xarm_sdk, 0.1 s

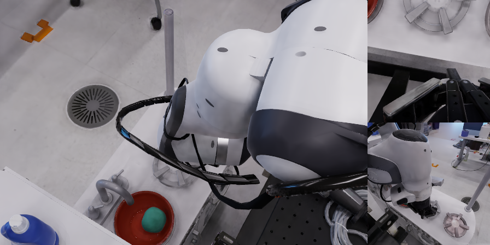R 487 -91 128, 2 -3 -100, 26 -96 3, 0. Camera 296 347 1088, 28 -42 -86, -83 -56 0
arm.set_servo_cartesian([486.6, -91.3, 127.5, 178.3, -0.7, 15.2])
arm.set_gripper_position(0)

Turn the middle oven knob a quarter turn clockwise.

arm.set_servo_cartesian([467.3, -106.5, 142.6, 176.9, 0.7, 7.9])
